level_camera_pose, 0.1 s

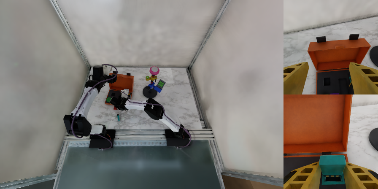R -118 891 517, 14 42 90, 99 2 -17, 34. L -229 695 573, 20 58 79, 97 0 -25, 64. Camera 969, 2 87 50, 100 -2 0
R470723379514542590599502483034 L443674393520558579597500475064

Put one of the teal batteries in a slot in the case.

R470726379514542590599501484000
